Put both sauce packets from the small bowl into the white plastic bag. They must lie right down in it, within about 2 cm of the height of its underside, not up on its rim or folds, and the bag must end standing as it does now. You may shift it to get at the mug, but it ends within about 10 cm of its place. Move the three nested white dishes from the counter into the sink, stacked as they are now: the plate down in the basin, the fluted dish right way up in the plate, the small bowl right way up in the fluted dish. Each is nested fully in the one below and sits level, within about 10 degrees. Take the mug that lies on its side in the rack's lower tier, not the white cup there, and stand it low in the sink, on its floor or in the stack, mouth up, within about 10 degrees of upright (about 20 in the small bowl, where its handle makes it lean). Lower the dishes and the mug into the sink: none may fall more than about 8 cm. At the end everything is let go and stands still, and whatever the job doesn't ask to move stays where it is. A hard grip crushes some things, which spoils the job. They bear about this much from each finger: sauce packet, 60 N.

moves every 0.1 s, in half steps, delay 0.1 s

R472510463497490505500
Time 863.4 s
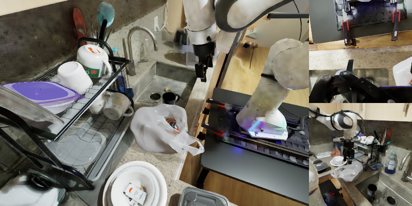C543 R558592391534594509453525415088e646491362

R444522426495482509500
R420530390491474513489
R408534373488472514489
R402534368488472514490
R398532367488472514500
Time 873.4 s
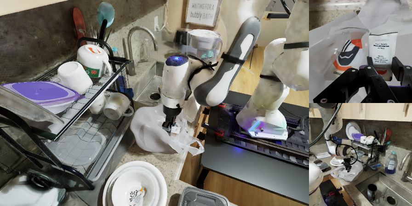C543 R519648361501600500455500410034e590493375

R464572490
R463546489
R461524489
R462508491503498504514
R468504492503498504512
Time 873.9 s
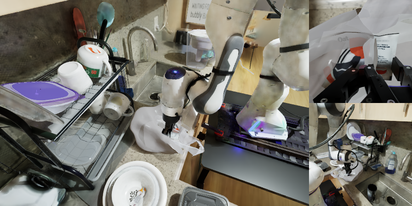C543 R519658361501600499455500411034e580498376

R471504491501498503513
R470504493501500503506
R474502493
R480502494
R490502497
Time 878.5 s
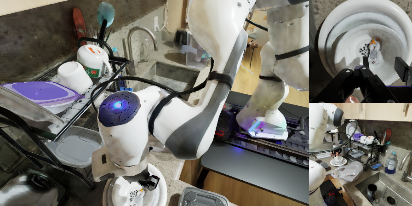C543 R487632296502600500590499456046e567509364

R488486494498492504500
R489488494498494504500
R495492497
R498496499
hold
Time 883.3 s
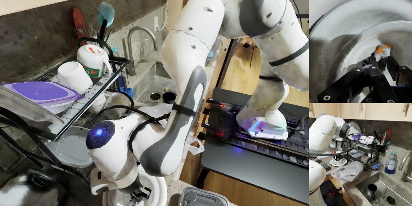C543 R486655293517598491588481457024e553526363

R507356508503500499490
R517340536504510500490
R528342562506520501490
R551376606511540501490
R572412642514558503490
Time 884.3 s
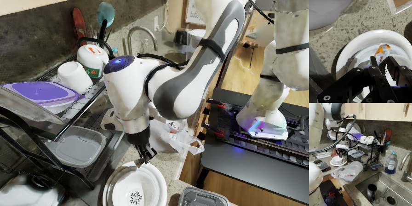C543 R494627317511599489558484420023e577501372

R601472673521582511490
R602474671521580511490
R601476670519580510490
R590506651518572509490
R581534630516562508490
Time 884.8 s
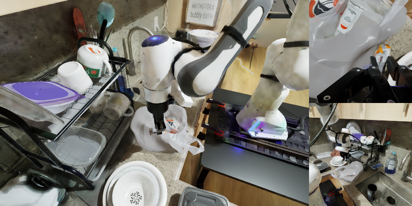C543 R506626346503600494513494401023e595491373

R565568588513542505490
R548590555510526503490
R533602531508512502490
R523610517504506500490
R516610513
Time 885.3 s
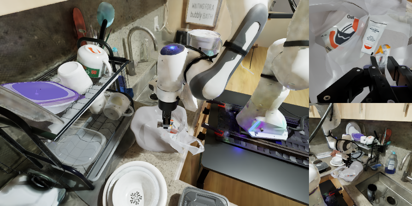C543 R514639358499600499491499400023e595491375

R511604508
R509590505
R505574498
R502544496
R499520497
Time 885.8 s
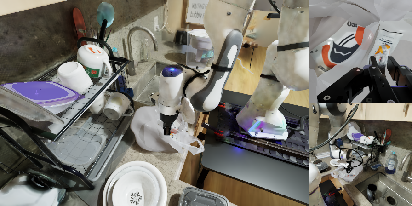C543 R515656360500600499490499400024e580498379

R504508500503500499515
R509506500503500499515
R512506499503500499515
R512504499503500499508
R509502500
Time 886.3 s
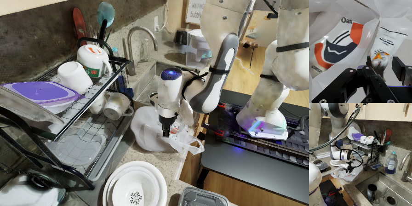C543 R514658360500600499490499400039e577500380

R508500502
R508500502
R508500502
R508500502
R508500502
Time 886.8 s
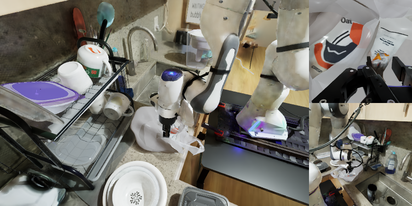C543 R515658359499600500490500400038e578499379

R506500501
R506500501
R506500501
R506500501
R506500501
R506498501
R506498501
R506498501
R506498501
R506460501
R504420502
R504382502
R499354506
R496342507502502501500
R497340505503506499500
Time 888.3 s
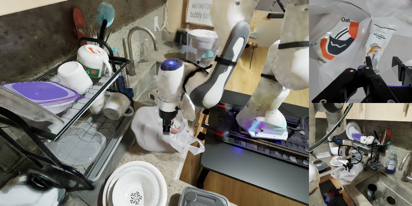C543 R514646358501600499488499401038e587494378

R472366488496530495494
R447390472491554491494
R415430451484578487495
R393462437479594484500
R379488425474602482493
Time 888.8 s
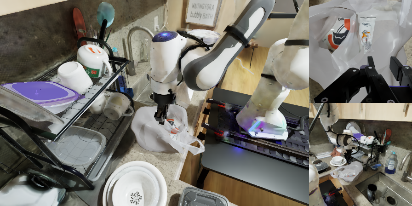C543 R508626357503600498459499409032e599490374

R373504420470606480493
R376518417470606480495
R382526415471604478500
R405544419474594480500
R424558422475584483500
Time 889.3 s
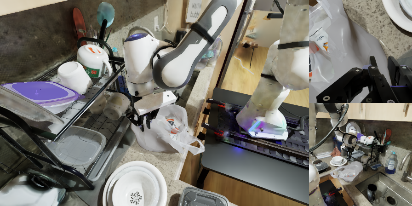C543 R490629346505598482411496454026e583496378

R445562433479566489500
R460562443483552493500
R469546456487538495500
R471532465490530497500
R471512474491520500500
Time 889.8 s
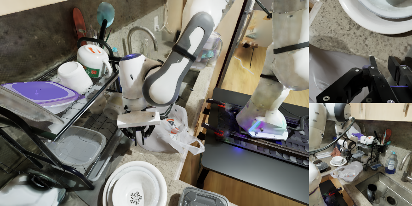C543 R486642338503596473401501490026e572504379

R473498479493512501500
R473490483493508501500
R474486484495506502500
R474486484494504503500
R477488483495504502500
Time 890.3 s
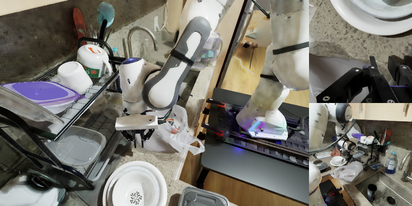C543 R485643337503596472400501495026e570505379

R481490485
R487496491
R495500497
hold
hold
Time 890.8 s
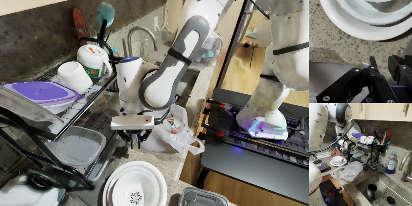C543 R482642334501595470400500498026e569506378

hold
hold
R503498499
R503498499
hold
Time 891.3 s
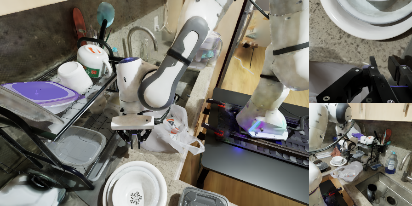C543 R482642335501595470400500497026e569506378

hold
hold
R511530492
R517562484
R517584480
R510596481
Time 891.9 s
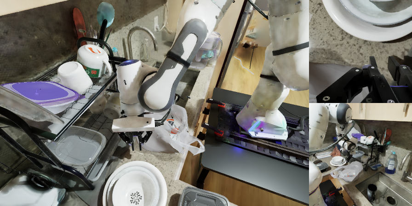C543 R483646333503595469400502496026e568507378

R504578484
R497554485
R491528479
R488508471501500507500
R487500460501500507500
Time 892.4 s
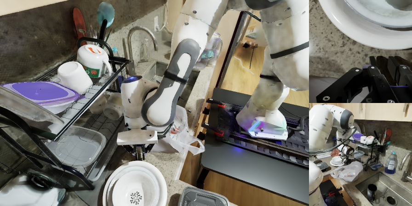C543 R486657330504595469400503496026e562513377

R488498449
R490500441
R490504436503506504500
R491506432501506503500
R490506429501506503500
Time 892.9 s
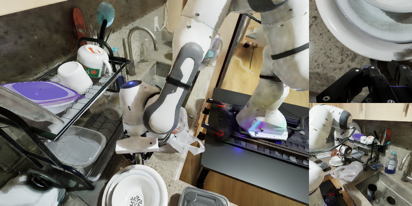C543 R486657321504595469400502494026e561514373

R490506429501506503500
R490506434503506504500
R488506449503506504500
R488504467503506504500
R489496503503506504500
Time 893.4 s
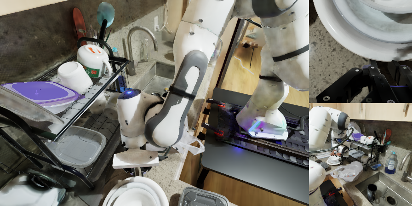C543 R486657310504595469400502494026e560516368

R489486535503506504500
R495474540494532490500
R505462539485556476500
R517452527477576463500
R526446516473588457500
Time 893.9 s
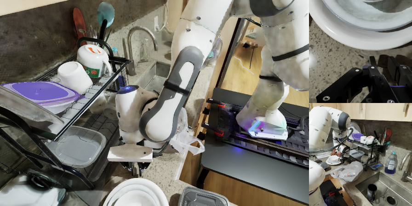C543 R484655313504593464401509510026e560515370

R532444508473594452500
R537446506472596449500
R540454505475594449500
R542462506475594449500
R541480503475592449500
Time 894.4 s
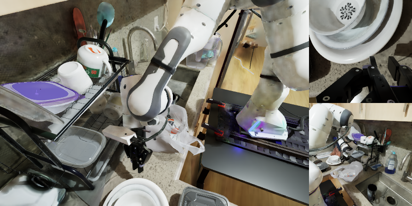C543 R485647313503582442429542556026e563512377

R540492501477590449500
R538504502479588450500
R535512502481588450500
R532518503481588450500
R530524502481586450500
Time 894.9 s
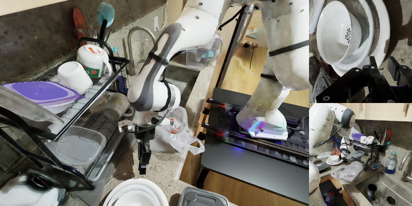C543 R489645310490569428483570569026e564511382

R526522507488562462500
R522520514497536476500
R516514517503518486500
R514510516506510489500
R514508516506508492500
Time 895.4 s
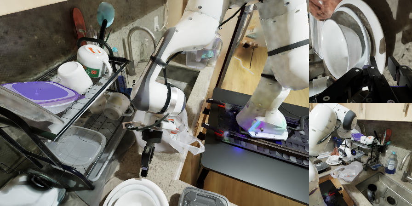C543 R491647309480564426514577562026e564512384

R515510515506506492500
R514508512505504494500
R511506510
R506502505
R503500504
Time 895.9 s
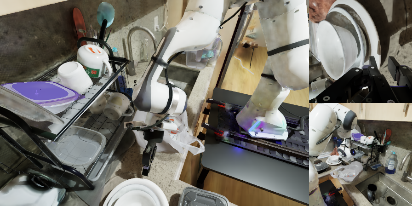C543 R492648310479566428519575563026e564512384

hold
hold
hold
R501514494
R503528486
R500532475
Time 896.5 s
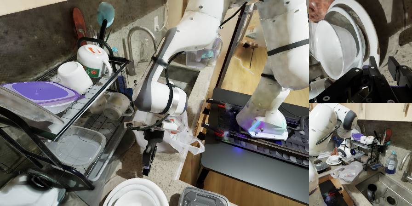C543 R493648311480567428520574564026e564512384

R495534466
R486528459
R478522457
R474522459
R473524461
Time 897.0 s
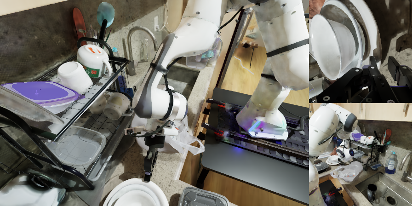C543 R494652306482568429520574565026e561515383

R474528464
R476532465
R476534467
R477534470
R477530475499502506494
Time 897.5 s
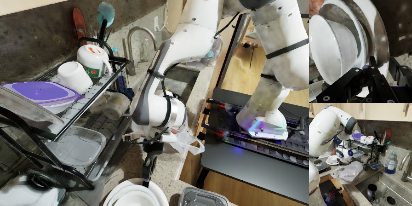C543 R493654301482568429520574565026e558518382

R478526477499502506494
R480522483500502504494
R482518486
R483516489
R484514492
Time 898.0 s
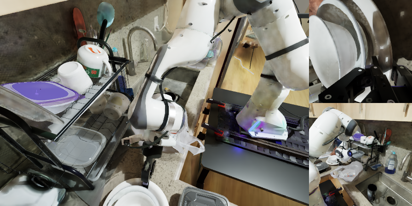C543 R492656299481567428520574564019e556521381

R484514492
R486516493
R488514494
R491512495
R494508499
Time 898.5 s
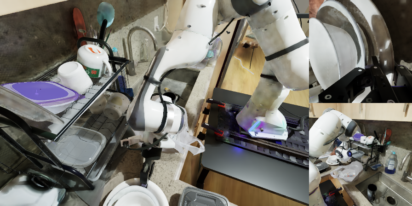C543 R491657298480567429520574564019e555522380

R497502501
hold
R501496503
R502496501
R502496501
R502496501
R502496501
R502496501
R502496501
R502496501
R502496501
R502496501
R502496501
R502496501
R502498501
R504498502
R504498500
R504500500
R504500500500500500481
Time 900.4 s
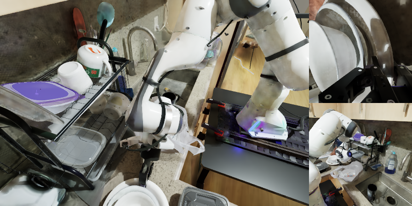C543 R489658298479567429519574564019e555523380

R504500500500500500481
R504500500500500500484
R505502503500500500486
R505502503500500500486
R504502502500498500486
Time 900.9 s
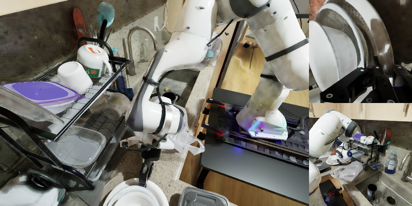C543 R489658298479567429519574564014e555523380

R504502502
R504502502
R504502502
R504502502
R504502502
R504502502
R504488502487498504490
R502476501476498508490
R500460500465500511490
R493448496460502513490
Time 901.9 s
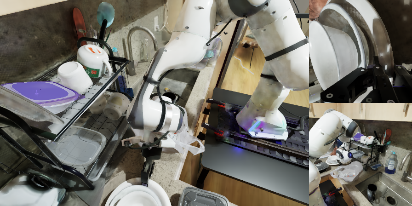C543 R491657298480563425517578561013e555522382

R486432493466504509488
R480420487474506507488
R477410483481506506489
R474388473481504506490
R471392469483504507490
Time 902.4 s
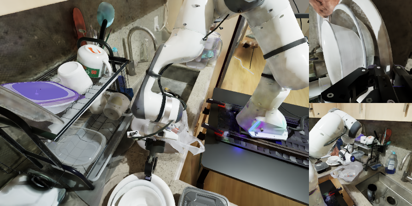C543 R494653302479554419515584552012e557522389

R470404471484504505490
R471420474483506502490
R471432474482506500490
R469436473482506500490
R467438473481508501490
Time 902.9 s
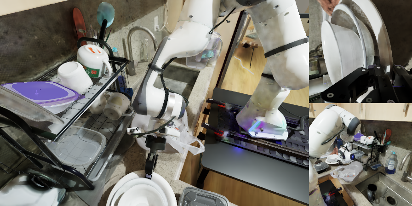C543 R494648301478553418512585552012e560517389

R467442476486506502490
R473458483490506502490
R481476490495504502490
R489494494
R496504498
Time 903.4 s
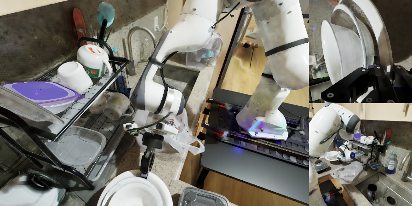C543 R490640298476547415513588545012e562515389

R500510500
R500510500
R502474510
R505438521
R512404538
R524382553
R543396572505500498490
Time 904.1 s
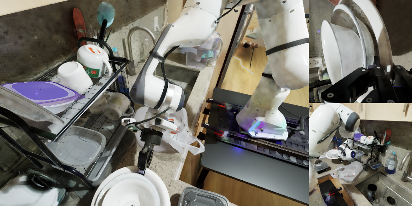C543 R488632300473545415514590542012e566511389

R558422587508500497490
R565450588508500497490
R569472593508502497490
R566484593508502497490
R562490593506504497490
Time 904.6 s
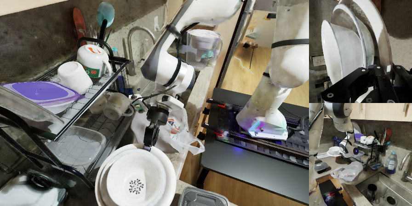C543 R494620313470545416515589542012e582498387

R558490596505504498490
R554490599505506498490
R553490598504506500490
R551490597504506500490
R552490595504504502490
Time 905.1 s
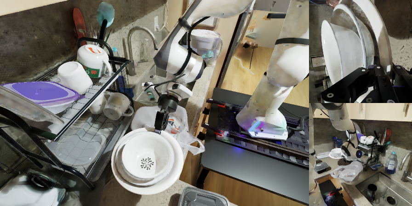C543 R502620330466546418520589542012e592493385

R552490595505504503490
R554490596505506503490
R553490598505506503490
R553490598504506505490
R541488569
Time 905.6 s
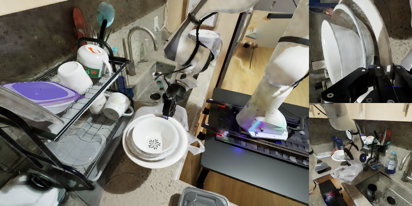C543 R510620347461547421523588541012e599490383

R541490569503504504490
R542490571504506502490
R547490583504508502490
R539490568503506504490
R542490571503506504490
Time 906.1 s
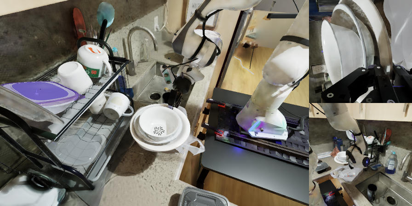C543 R515620361455547424526588539012e603489382

R542490574503508504490
R548492584503510504490
R541492569503508504490
R542490571503508504490
R543490572501508503490
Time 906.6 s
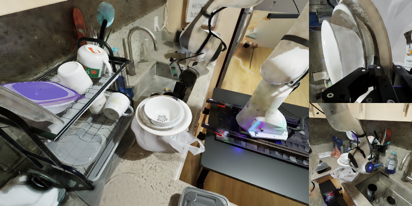C543 R521620374448547429529588537012e606488383

R548490581501510503490
R542492567501508503490
R540494571503510504490
R541494573504510502490
R545496582502512501490
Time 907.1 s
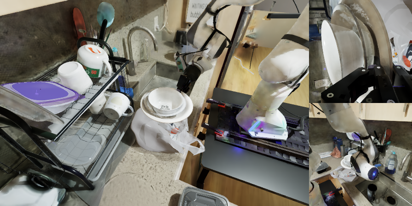C543 R526620388442547434532588535012e608488385

R538494565501508503490
R534498570501510503490
R531504575501510503490
R530508586501512503490
R525508569501508503490
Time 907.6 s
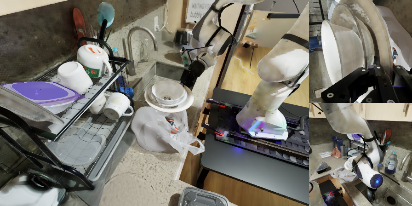C543 R531620401436548440536588532012e610488388

R519514576501508503490
R516522581499510502490
R517528592500512500490
R515526575500508500490
R515534580503510499490
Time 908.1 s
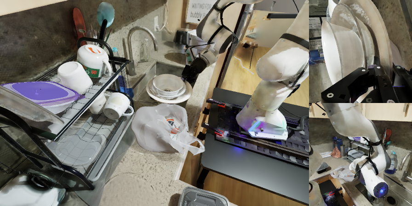C543 R533622415429547447539588527012e610489393

R510540584503510499490
R510544593504514497490
R508538574503510499490
R506540580503512499490
R501544584503514499490
